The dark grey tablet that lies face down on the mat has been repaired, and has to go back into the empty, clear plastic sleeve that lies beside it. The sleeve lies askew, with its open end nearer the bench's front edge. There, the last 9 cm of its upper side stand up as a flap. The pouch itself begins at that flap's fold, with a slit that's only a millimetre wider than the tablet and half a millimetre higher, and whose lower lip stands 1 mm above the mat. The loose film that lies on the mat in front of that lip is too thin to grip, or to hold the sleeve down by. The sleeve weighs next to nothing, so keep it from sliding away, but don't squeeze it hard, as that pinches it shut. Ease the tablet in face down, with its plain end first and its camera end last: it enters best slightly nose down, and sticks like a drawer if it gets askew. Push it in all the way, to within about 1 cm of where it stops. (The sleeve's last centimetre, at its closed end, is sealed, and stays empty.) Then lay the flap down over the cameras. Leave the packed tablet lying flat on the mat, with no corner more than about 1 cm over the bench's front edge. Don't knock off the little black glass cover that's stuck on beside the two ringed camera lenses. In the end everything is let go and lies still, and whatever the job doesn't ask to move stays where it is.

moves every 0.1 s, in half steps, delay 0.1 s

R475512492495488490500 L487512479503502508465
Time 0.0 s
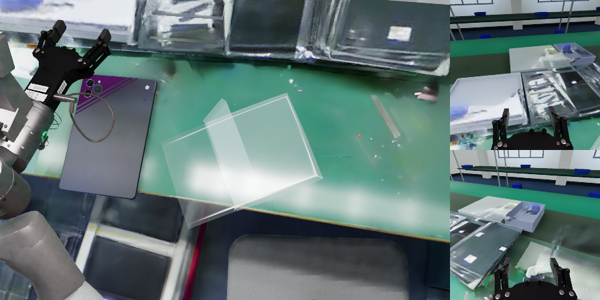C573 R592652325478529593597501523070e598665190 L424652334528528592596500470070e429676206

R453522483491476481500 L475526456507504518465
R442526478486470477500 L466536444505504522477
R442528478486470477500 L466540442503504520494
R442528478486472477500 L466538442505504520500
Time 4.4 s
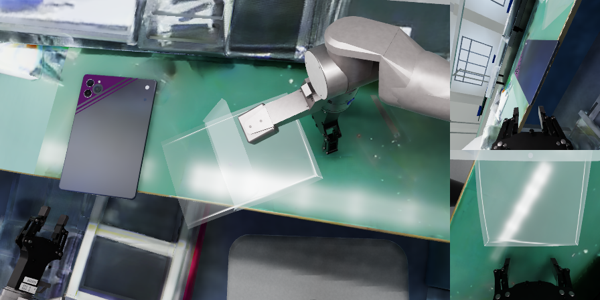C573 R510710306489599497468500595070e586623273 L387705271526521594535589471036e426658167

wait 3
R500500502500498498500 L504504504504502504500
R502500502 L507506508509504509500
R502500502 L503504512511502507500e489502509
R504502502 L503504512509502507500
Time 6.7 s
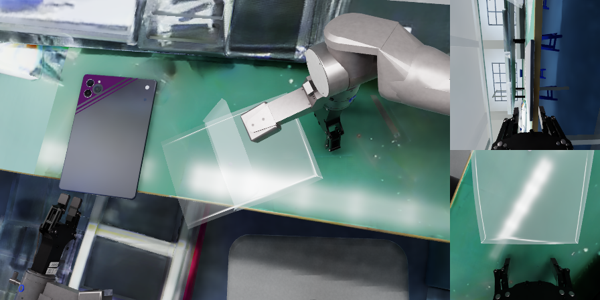C573 R511711308490599497467500594070e585619274 L392711279533501595502600498036e412658177

R502504502 L505504510504502506500
L503504512
R502502500 L503504514
Re498488502 L505502514
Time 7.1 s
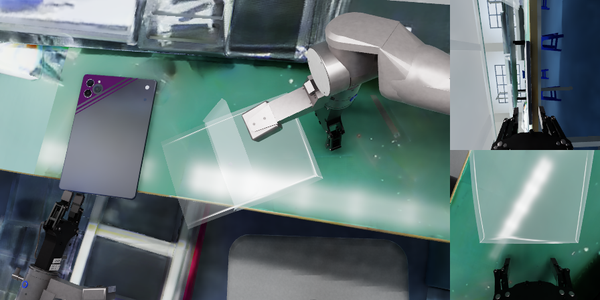C573 R511711308490599497467500594070e585618274 L393712282533500594500600500036e411659179

R502504500e498488504 L505502512
R502502504 L505502514
R500502502 L507502514
R500504500 L507500516
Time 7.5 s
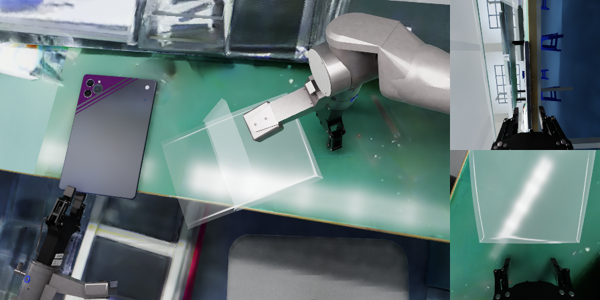C573 R512712308490599497467500594070e585617275 L394712284534500594500600500036e412660180

R500506500 L505500516
R500506500 L505500514
R500510498 L505500508
R500512498 L502500504
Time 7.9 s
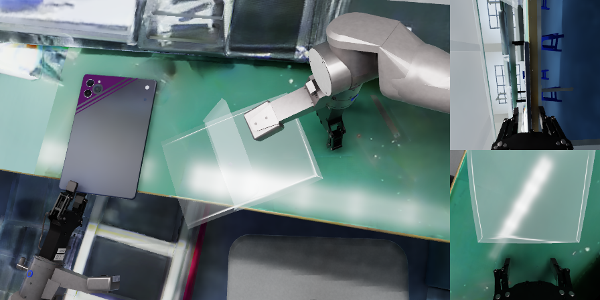C573 R512713308490599497467500594070e585618275 L394713286534500594500600500036e412661181

R500512498 Le492496501
R498512498 Le492496501
R498512498
R500500500
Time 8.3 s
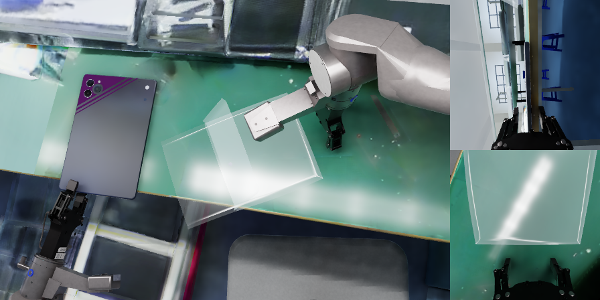C573 R512714309490599497467500594071e584618275 L395713286534500594500600500036e411661181

R500500500 L500500500
R500500500
hold
hold
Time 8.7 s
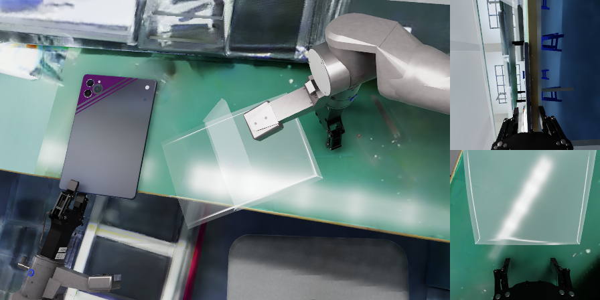C573 R512714309490599497467500594071e584618275 L395713286533500594500600500036e411660181

hold
L500500500500500500464
L500500500500500500464
L500500500500500500477
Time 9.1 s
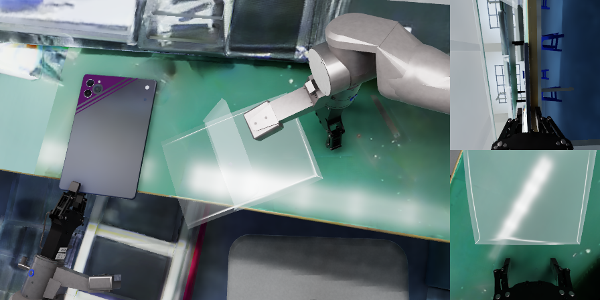C573 R512714309490599496467500594071e584618275 L395713286533500594500600500007e411660180

L500500500500500500494
L500500500500500500493
L500500500500500500493
R500498500 L505498492500494500493
R500494500 L513498483500488500493
R500496500 L524498470500476500493
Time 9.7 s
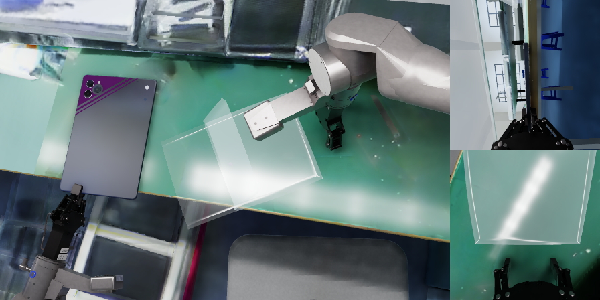C573 R512714309490599496467500594071e584618275 L396713285530500595499600500007e416660177

L530498462500470500493
L537498455500464500493
L539496455500462500493
L543498457500460498493
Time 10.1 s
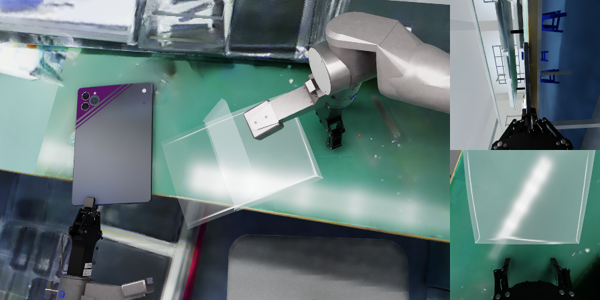C573 R512713309490599497467500594071e584618275 L405712276503500600499600500007e434658165

L545498459500460498493e581468457
L530498474500476498493e524472470
L533500480500482498493
L535498480500480500493
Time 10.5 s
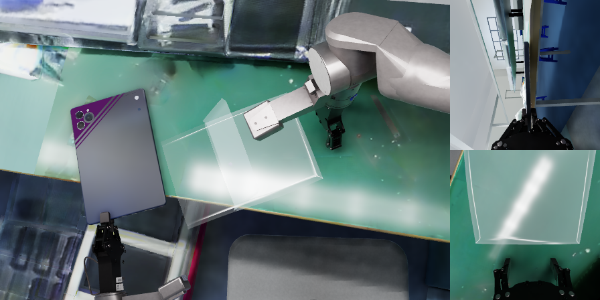C573 R512713309490599496467500594071e584618275 L411712271483501599499600499007e446653159

L535500478500478500493e533482486
L517500487500486500493e493486488
L517500491500490500493
L519500491500490500493
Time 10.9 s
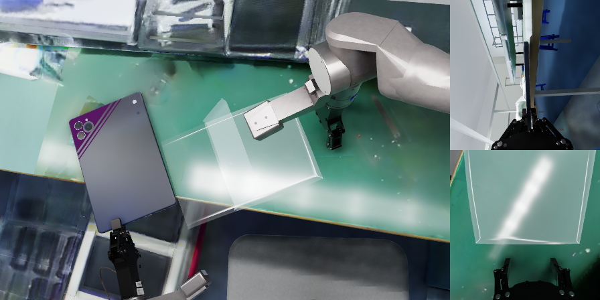C573 R512713309490599496467500594071e584618275 L415712268474501597499600499007e449651157

L517500489500488498493e498494494
L513500491500490500493e482494493
L516500493500494500493
L516502495500494500493
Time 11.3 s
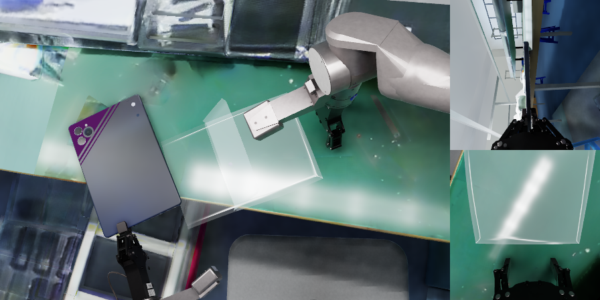C573 R512713309490599496467500594071e584618275 L418712267466501594499600499007e449650156

L514502493500492500493e486500499
L512502493500492500493e474500500
L510502497500498500523
L506502500500500500523
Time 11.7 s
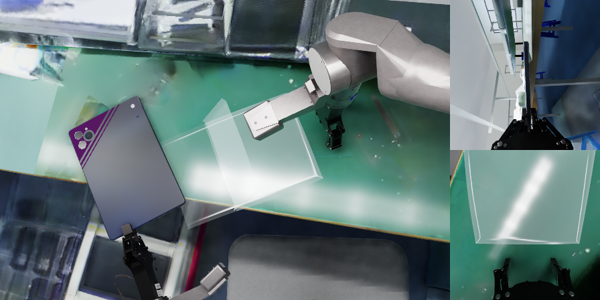C573 R512713309490599496467500594071e584618275 L420713266462501593500600499011e447650156

L502500500500500500518
hold
hold
hold
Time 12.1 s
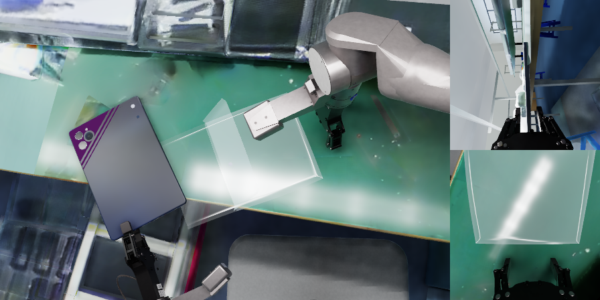C573 R512713309490599496467500594071e584618275 L420713266464500593500600500029e443649156

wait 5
L494498498502514500500
L490498497502528500500
L480502493498534502500e398482499
L482502493498536502500e396482505
L488502497500538502500
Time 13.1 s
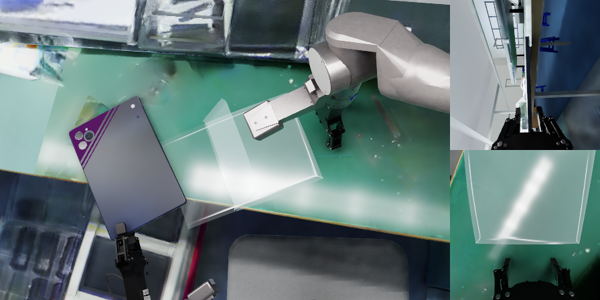C573 R512713309490599496467500594071e584618275 L418712265487500599500600500029e430647157

L486502497500534502500
L484502501500534502500
L484502505500536502500
L483502515500536502500
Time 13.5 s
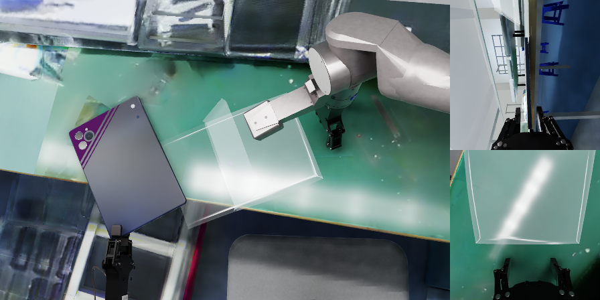C573 R512713309490599496467500594071e584618275 L416713265513499599500600500029e415646162

L481500523500534502500
L484498531500534502500
L486498537500534502500
L487498543500532500500
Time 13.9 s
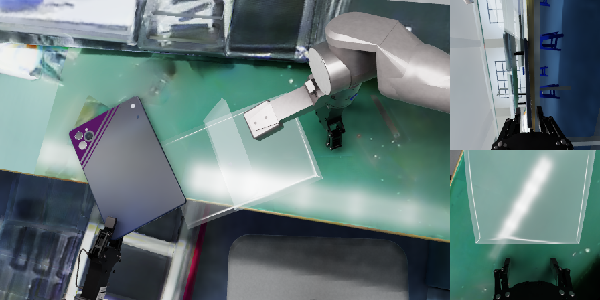C573 R512713309490599496467500594071e584618275 L414713270534500594500600500029e405646170

L485500547500530500500
L487500547500524502500
L489498543502516502500
L492498533502512500500
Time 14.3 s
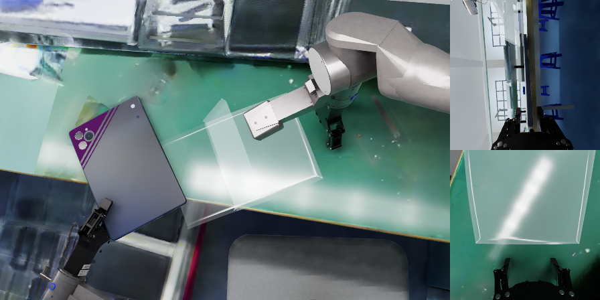C573 R512713309490599496467500594071e584618275 L412713278550500587500600500029e397648180

L494500524500510500500
L495498512500504500470
L498498506500502500470e506506500
L500500502500500500483e508506495
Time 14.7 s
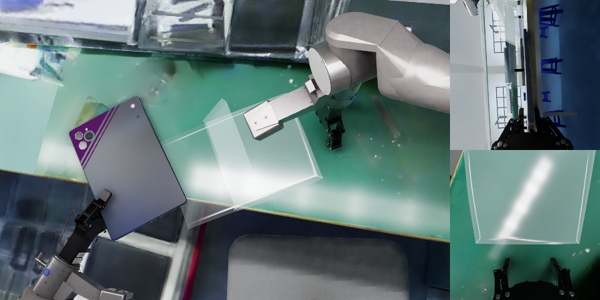C573 R512713309490599496467500594071e584618275 L411713281554500584500600500007e395649185

L498498502502498500493
L498498502500500500493
L498498502500500500493
L498494502500498500493
L498488502500496500493
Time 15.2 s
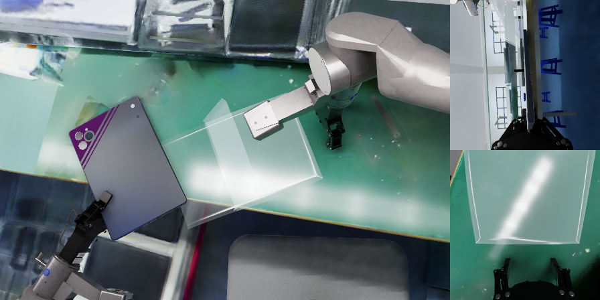C573 R512713309490599496467500594071e584618275 L411713281553500585500600500007e397650183

L498486500502484500493
L496486500502472500493
L498490498502466498493
L498490500502464498493
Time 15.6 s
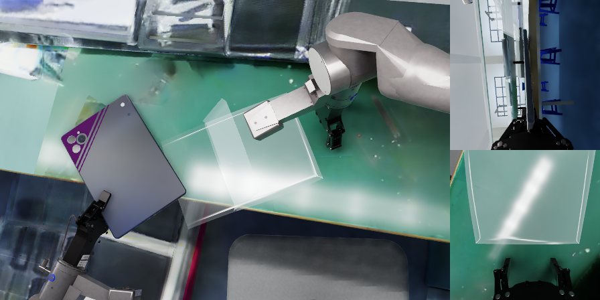C573 R512713309490599496467500594071e584618275 L410712281538501593499600499007e402649176

L498490500502464500493
L498490500504464500493
L496490500504462500493
L498490502504462498493
